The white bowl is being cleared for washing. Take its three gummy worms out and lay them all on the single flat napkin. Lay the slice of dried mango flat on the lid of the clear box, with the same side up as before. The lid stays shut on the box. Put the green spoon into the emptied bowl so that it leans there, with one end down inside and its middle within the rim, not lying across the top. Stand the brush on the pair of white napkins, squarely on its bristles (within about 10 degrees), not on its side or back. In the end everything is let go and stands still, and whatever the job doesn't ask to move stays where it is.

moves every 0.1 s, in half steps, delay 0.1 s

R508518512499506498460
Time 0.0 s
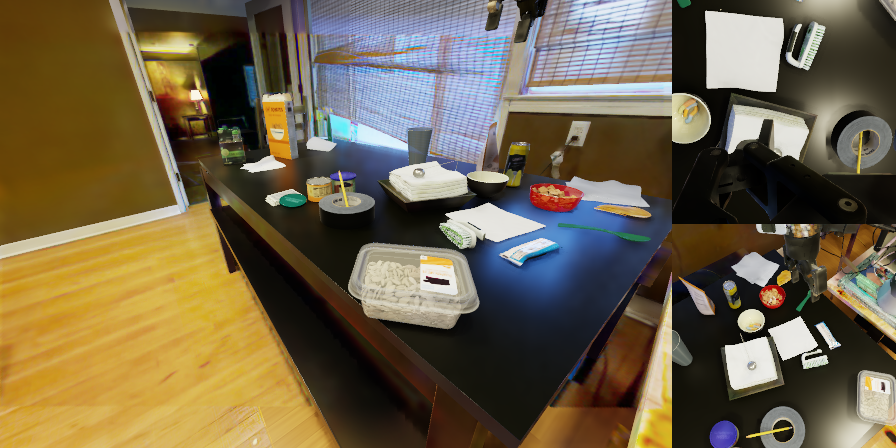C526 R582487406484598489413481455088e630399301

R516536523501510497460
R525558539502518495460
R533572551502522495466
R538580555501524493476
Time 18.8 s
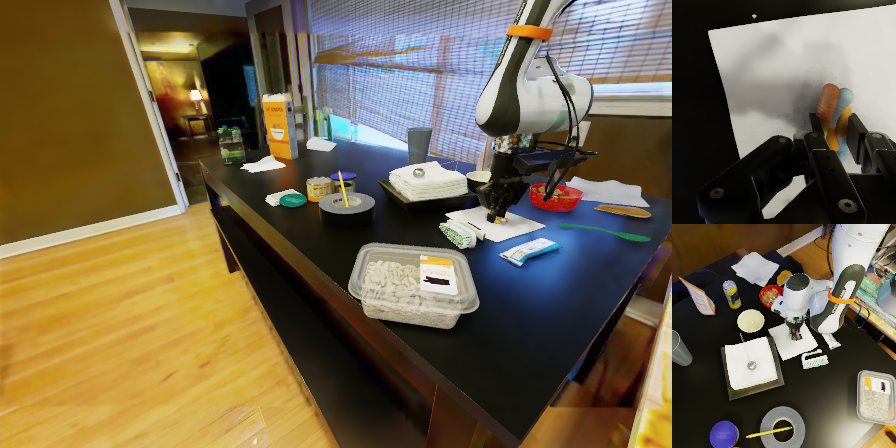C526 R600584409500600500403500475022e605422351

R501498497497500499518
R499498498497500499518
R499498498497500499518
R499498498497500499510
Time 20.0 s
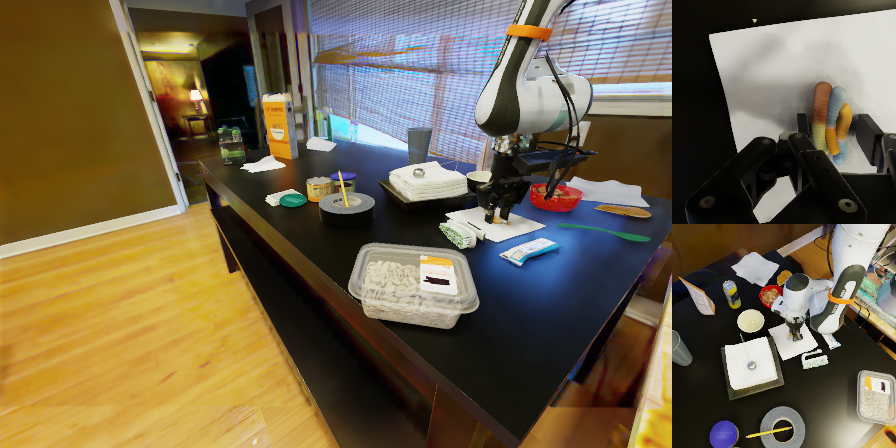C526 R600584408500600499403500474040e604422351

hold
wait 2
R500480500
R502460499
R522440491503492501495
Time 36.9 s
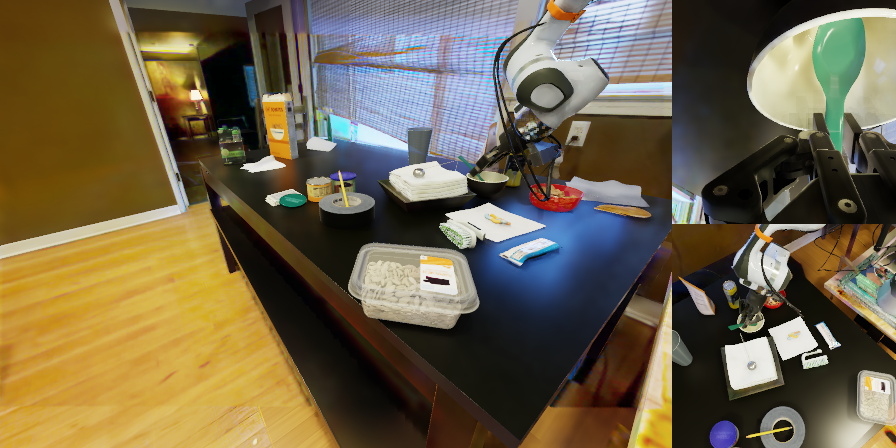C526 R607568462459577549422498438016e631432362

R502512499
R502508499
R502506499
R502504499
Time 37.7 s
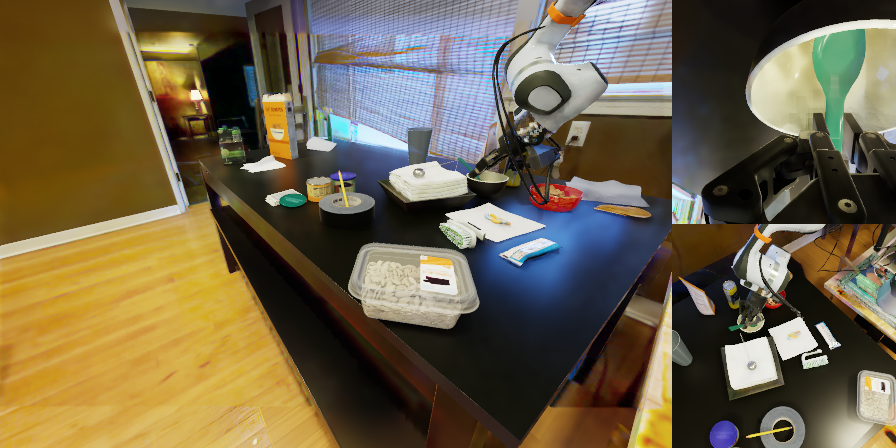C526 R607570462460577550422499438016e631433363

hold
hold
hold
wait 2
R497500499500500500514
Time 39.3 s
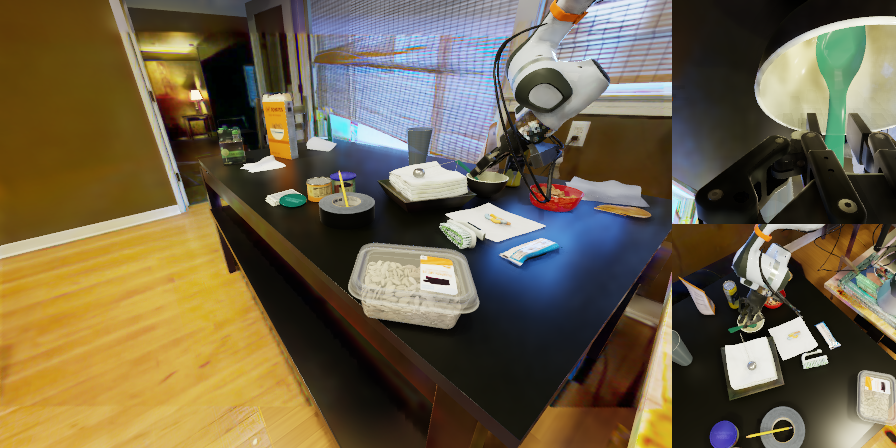C526 R608569462461577551421501438026e631432363

R484438392472506511500
R469452386469506513500
R463464378465508515500
R461470374461508516500
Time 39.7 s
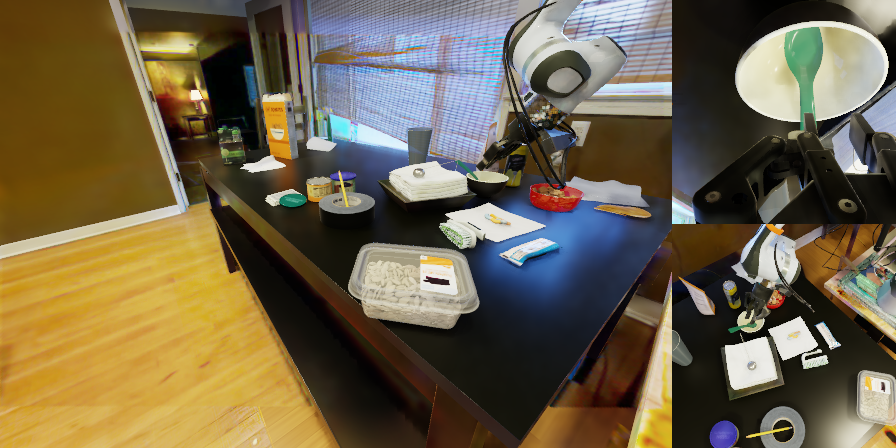C526 R608561452461580544419492442030e630423355

R460472377462508514500
R462474376460510515500
R464474375460510513500
R468476378461510512500
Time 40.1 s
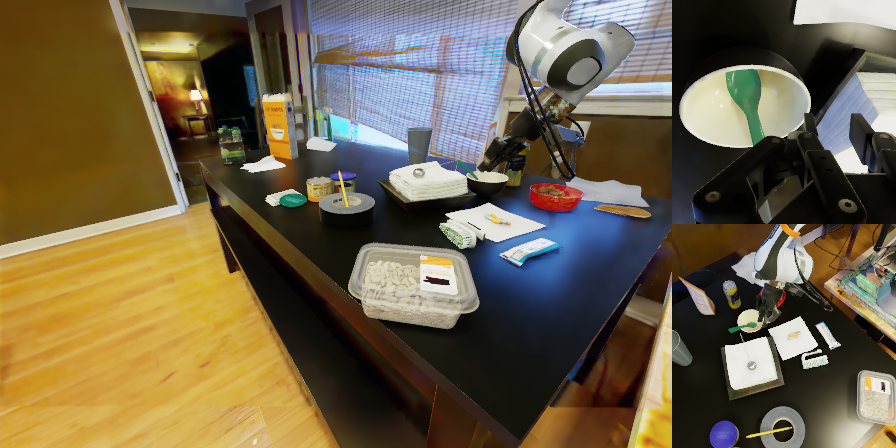C526 R602559439457584533417478448030e628417348

R469482377460510513500
R470488374460512513500
R472492378461512512500
R472498378459512511500
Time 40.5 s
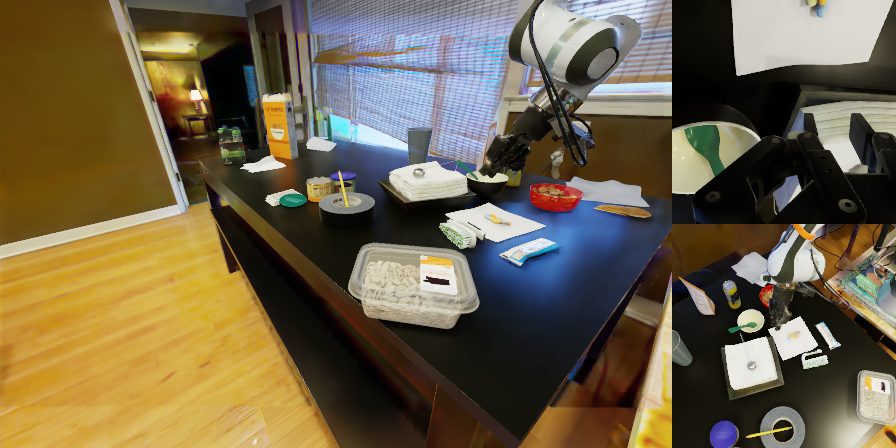C526 R597559426453586521417465457030e626413343

R472502378459510511500
R473504384459510511500
R476508391462510509500
R479508401464510508500
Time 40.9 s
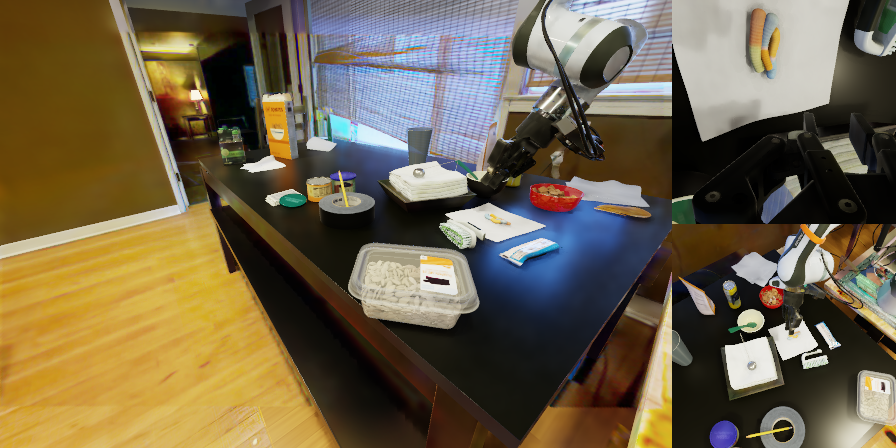C526 R592561412449585509417454468030e625411341

R483506410468508507500
R487504422471506505500
R489500432476506505500
R494496445479504503500
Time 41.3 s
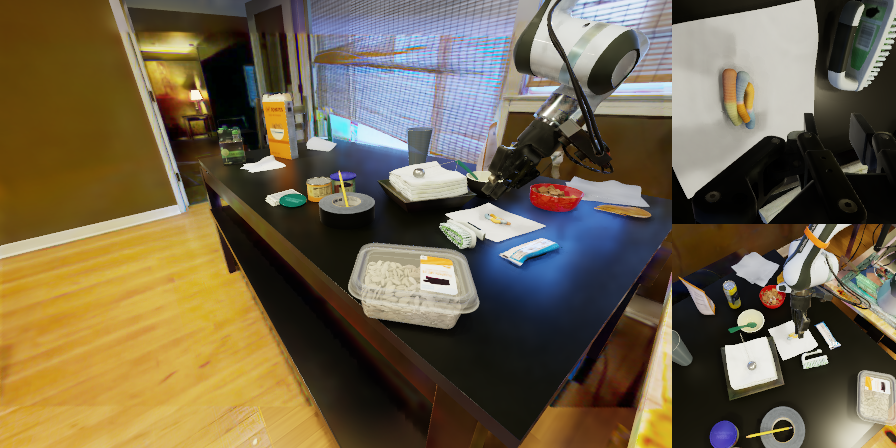C526 R589564403446584502418448476030e624411340

R494496452481504502500
R495496453483504502500
R495498453483502502500
R495498453481502502500
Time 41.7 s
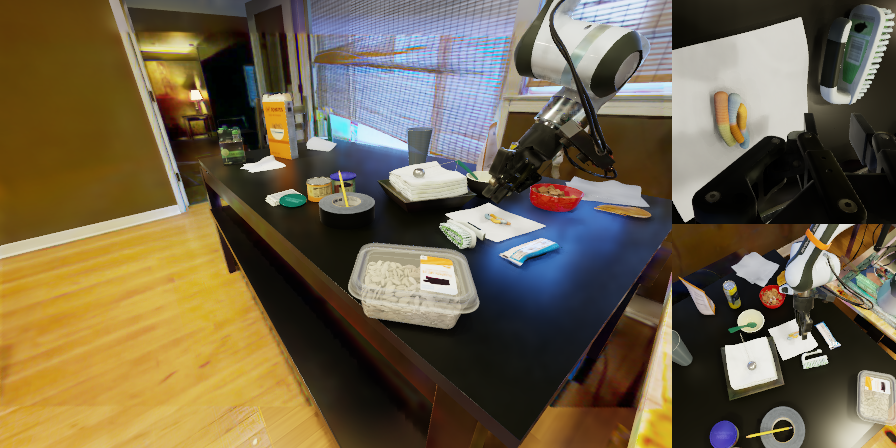C526 R588564400445583499419446480030e624411340

R495500453481502502500
R495500453481504502500
R498500459483502502500
R500500462485502501500
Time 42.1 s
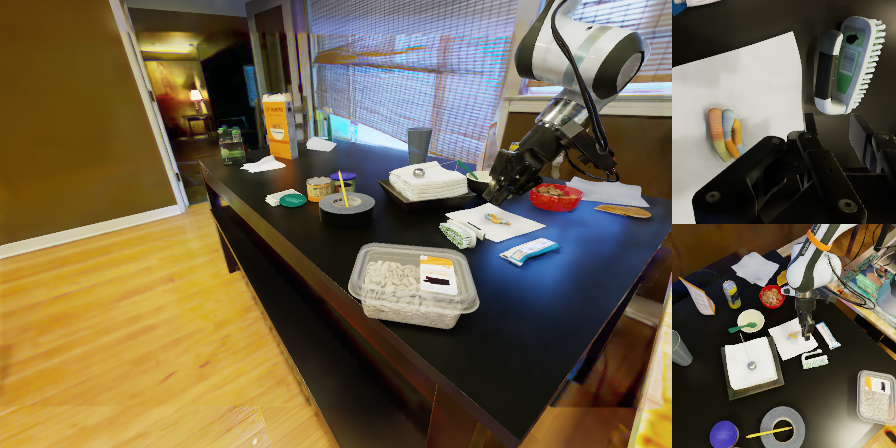C526 R587565397444582497419444483030e624411340

R500498469487500500500
R501498470489500501500
R501498470489500501500
R502498472489500501500
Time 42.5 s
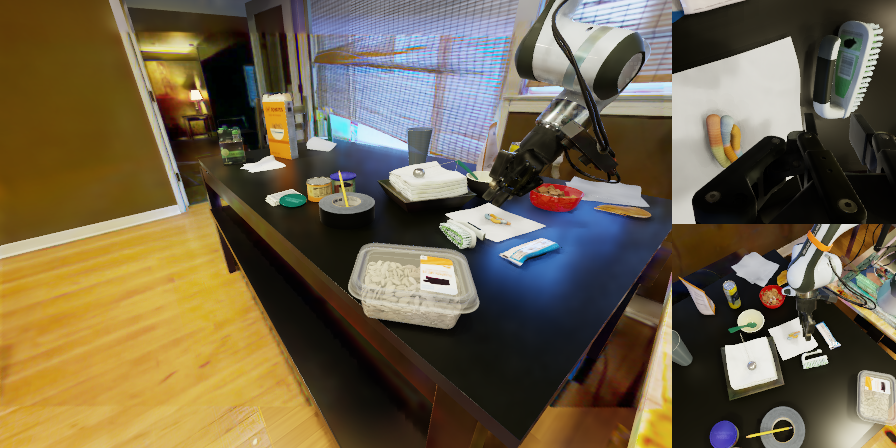C526 R587565396443582496419443483030e624411340

R504496476491502500500
R501496484493502499500
R500494491
R500492496
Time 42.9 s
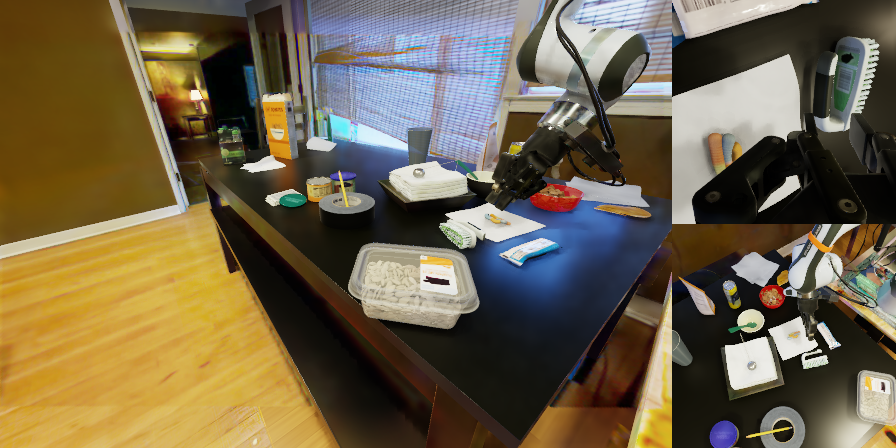C526 R587566393443582492419443486030e624411340

R500492500
R501492502
R501494502
R500498500
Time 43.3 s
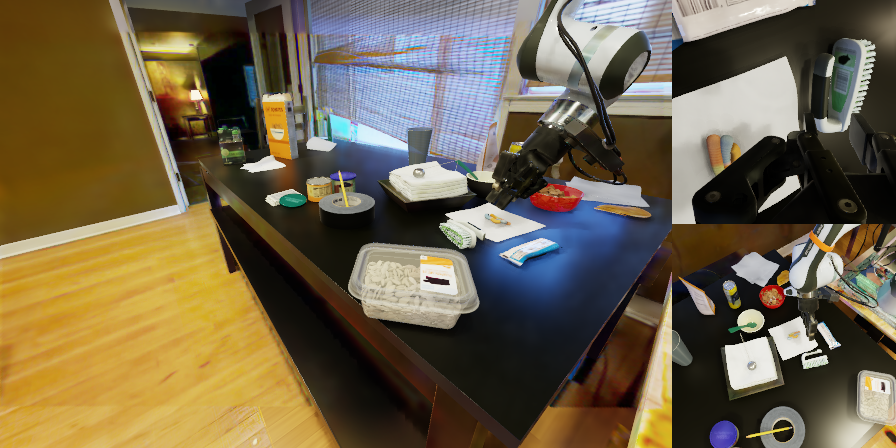C526 R587565393443582492419443487030e624411340

hold
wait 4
R488518499
R478536495
R466556494
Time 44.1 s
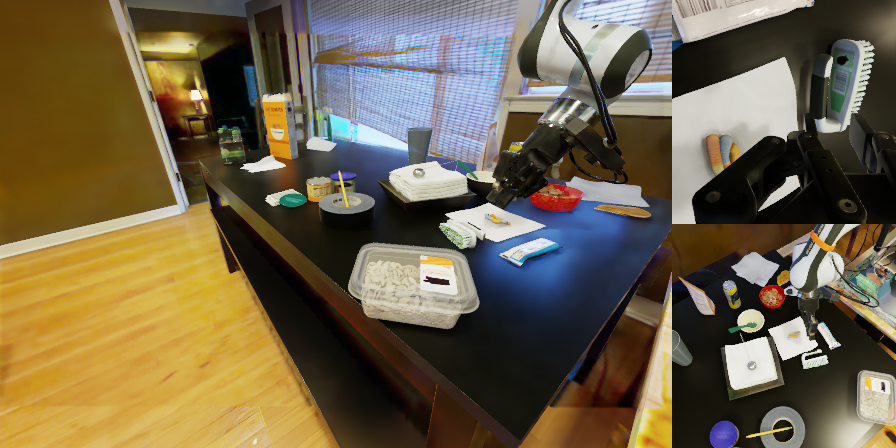C526 R587565392443582492419443487030e623411340

R458570496502498499500
R463570502
R465566510
R470560517
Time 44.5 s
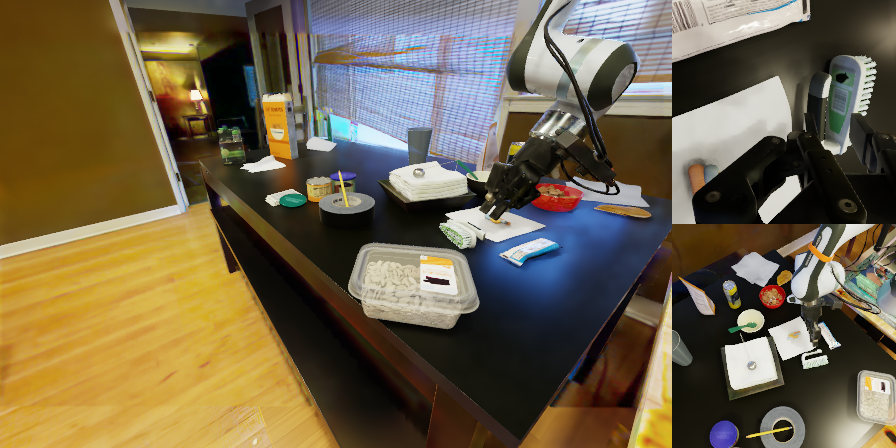C526 R582570389444582489419443487030e622413344

R474554519505502502500
R481544520507502501500
R485540519506502499500
R485536519506502499500
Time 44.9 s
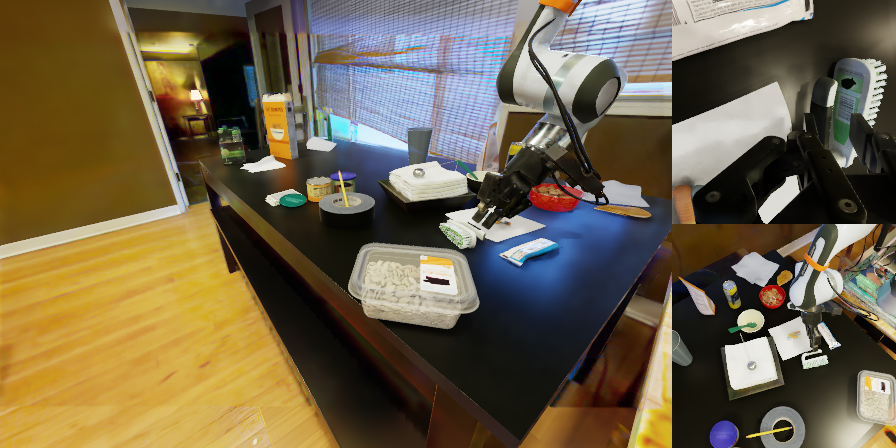C526 R579575389443582489419442487030e621417348

R484534517
R485530516
R485530514
R485530514
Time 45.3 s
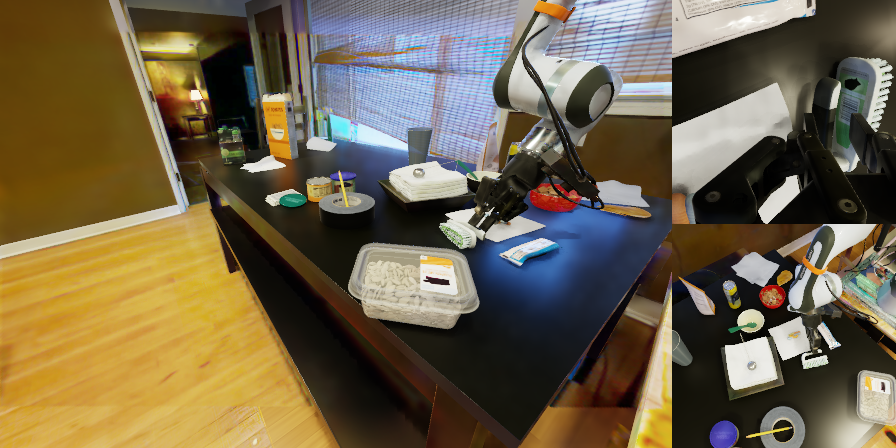C526 R578577389443582490419442487030e621418350

R485530514
R485530514
R489526514
R492524515
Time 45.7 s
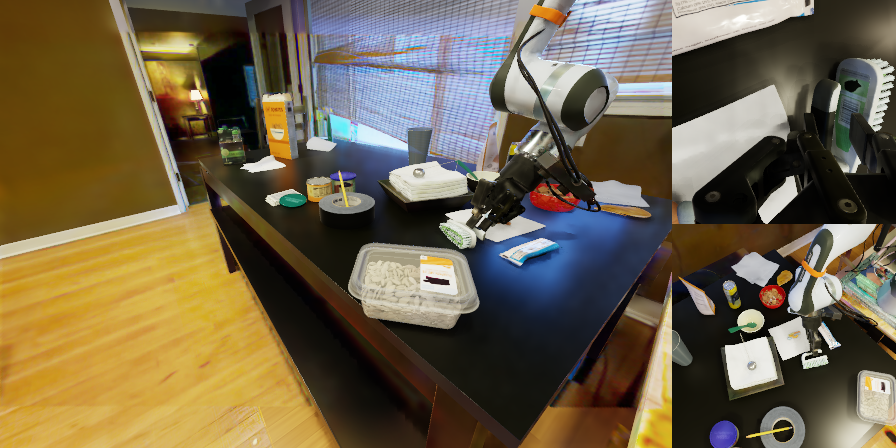C526 R576578389443582490420442487030e620419351

R494522516
R494520516
R494520514
R494518512
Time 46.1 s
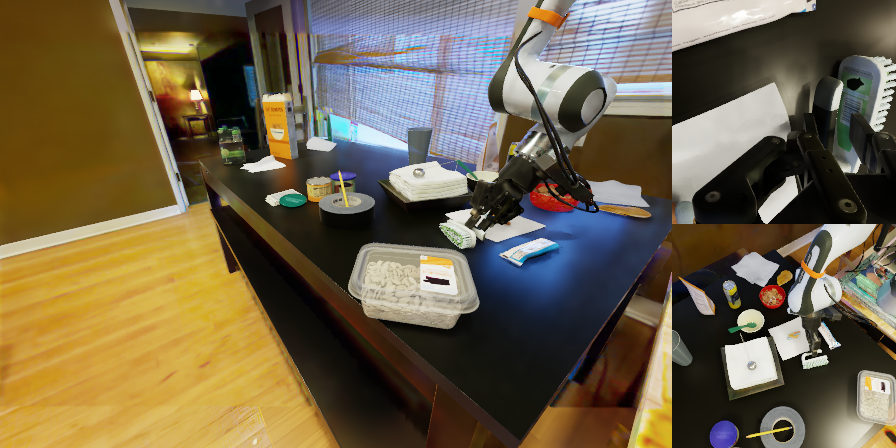C526 R576579390443582491419442487030e620420352

R496514506
R500508504
R502502504
R500500500
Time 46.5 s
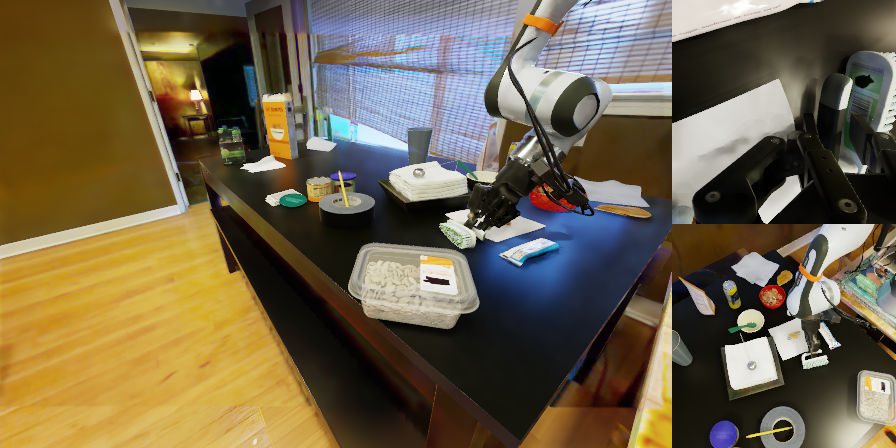C526 R575581390444582492419443486030e620422354

hold
R501498497
hold
R504496498500500500470
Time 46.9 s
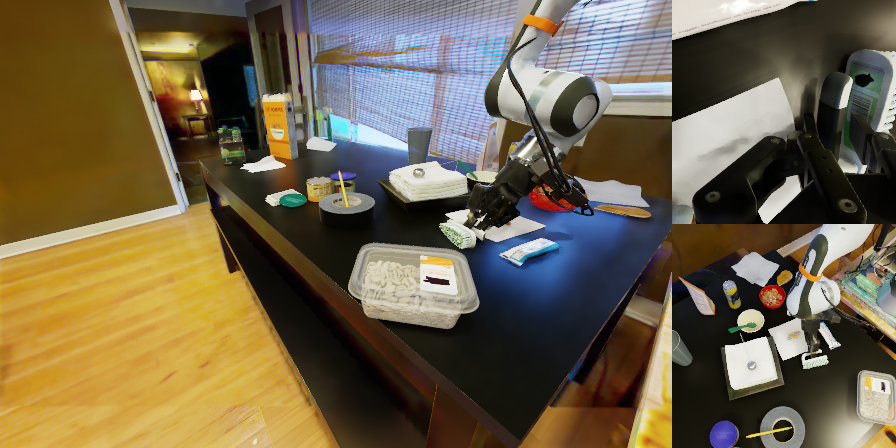C526 R575581391443582492419443486030e620422354

R507492497498500501470
R505492497498500501473
R505492497498500501481
R505492497498500501482
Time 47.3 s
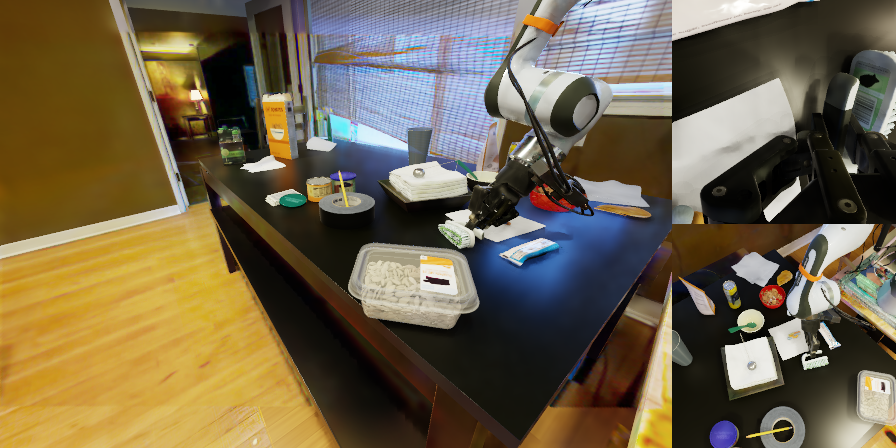C526 R575581390443582492419443486018e620422354

R505492497498500501482
R505492497
R505492497
R505480497
R505466497
R504444498
R502422495
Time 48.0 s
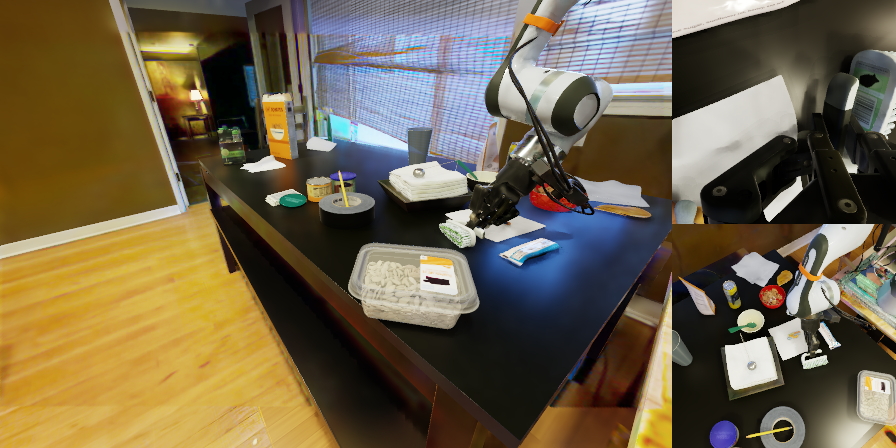C526 R576581391444582492419443486018e620421353

R502416490
R503418483
R503438479
R504458476
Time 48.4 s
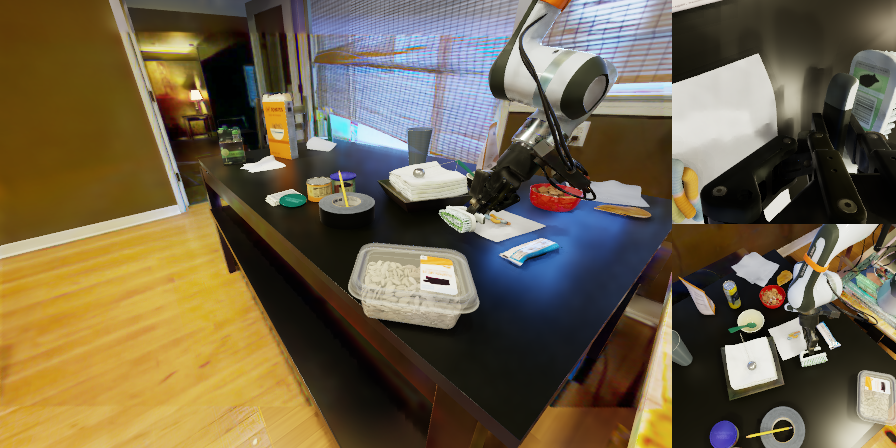C526 R575572393443582493419443485018e620416347

R504476476
R503484479
R501488484
R498492492
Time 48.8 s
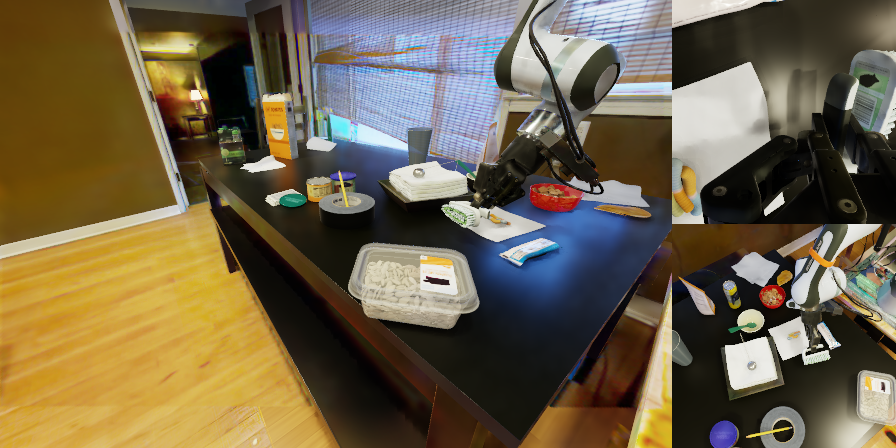C526 R576569391443582492419442486018e620413343

R497494499
R498498501
hold
hold
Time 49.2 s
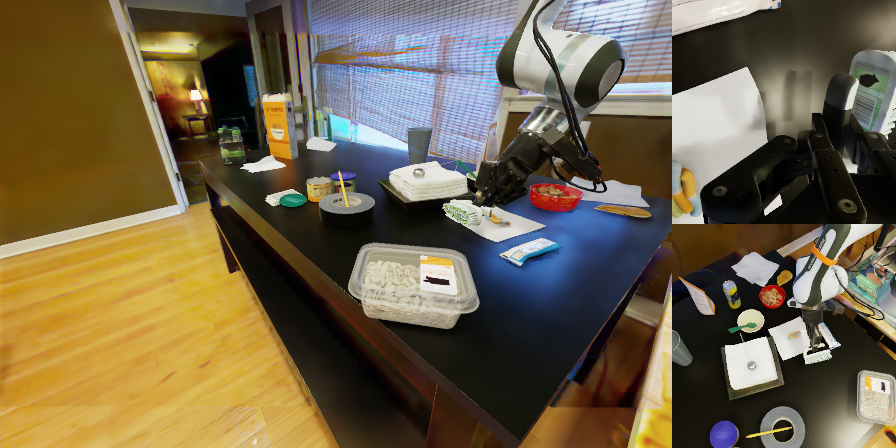C526 R576568390443582492419442486018e620412342

hold
hold
R515488508501500493490
R530474517502500486490
R560448531506500475490
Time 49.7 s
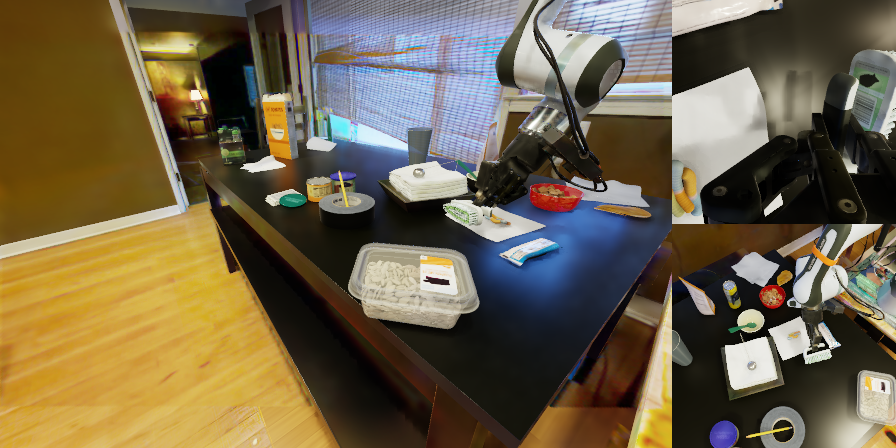C526 R577567390444582491419443486018e620412341

R580426541508502465490
R590424543510502462490
R588428540511504463490
R584440535510504466490
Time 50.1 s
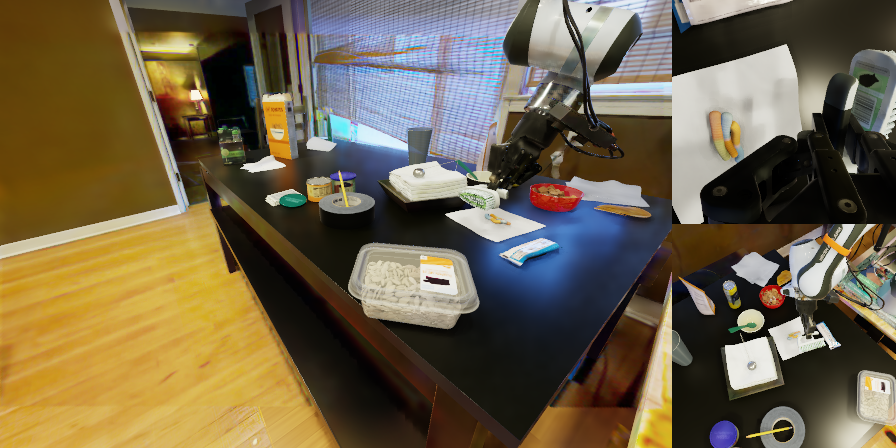C526 R588559396458590492411457485018e620407333

R561462524507504474490
R562474528507502474490
R568482534507502474490
R580484541508502470490
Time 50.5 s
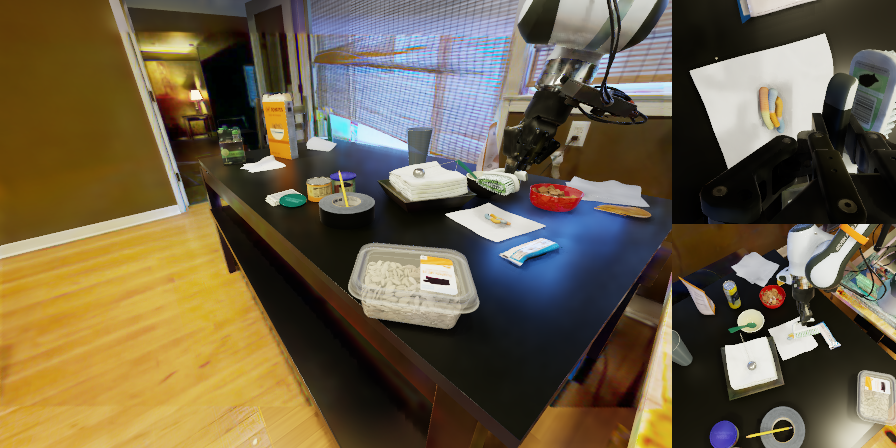C526 R599552400471595494406470485018e621404325

R560488537509502478490
R561492544509500478490
R564494549509500478490
R576498556509500473490
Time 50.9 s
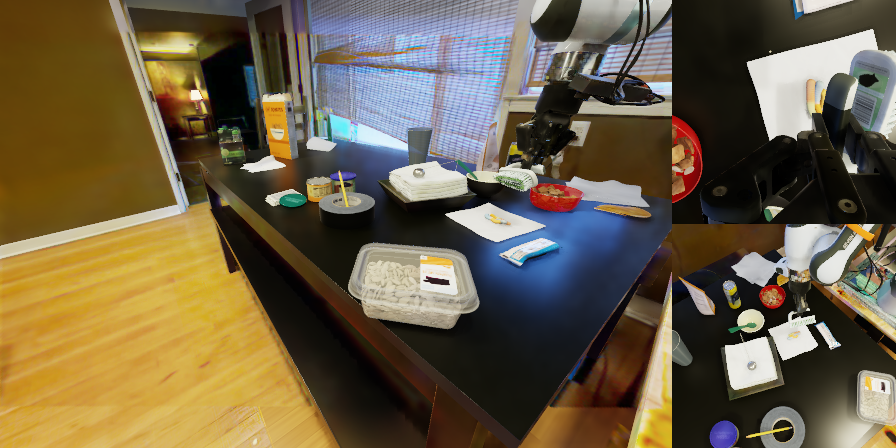C526 R610550403484599496403483484018e623403323

R557498550508500480490
R559502554508500480490
R564506558507500479490
R576508565507500474490
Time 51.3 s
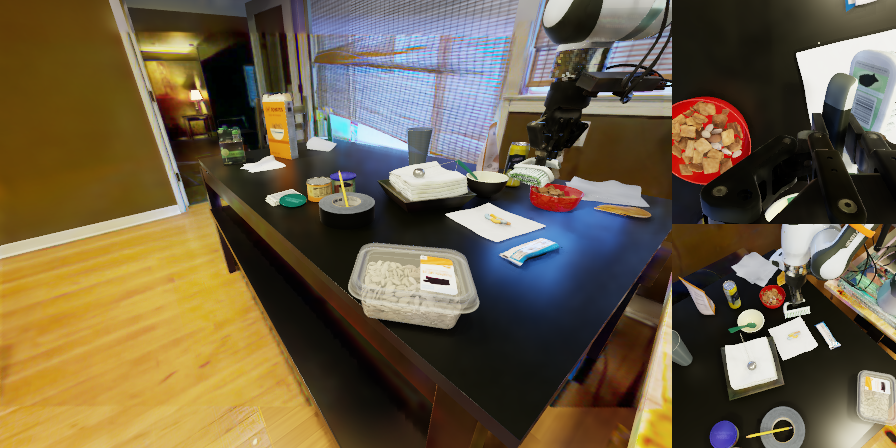C526 R621548407496600498401496484018e624403323

R556512557506500480490
R558516561506500480490
R562516563507498477490
R575516568507498474490
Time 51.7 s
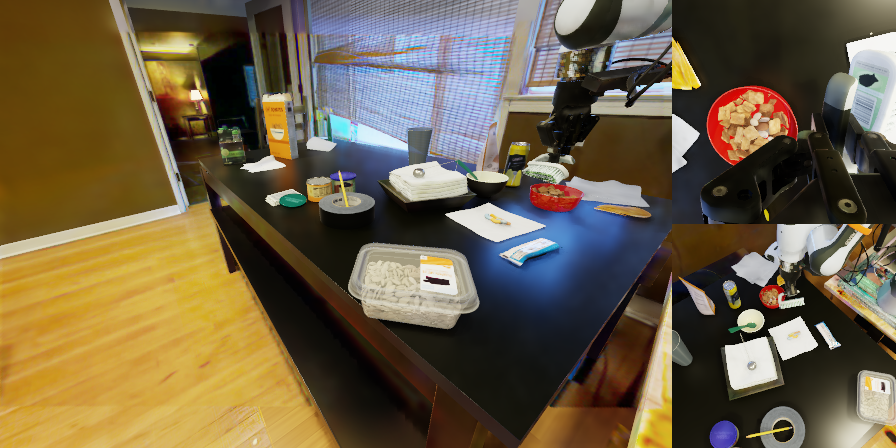C526 R631548412508600500401508485018e625404325

R556516560507498481490
R558518561507498481490
R563518565507498477490
R573516569507498474490
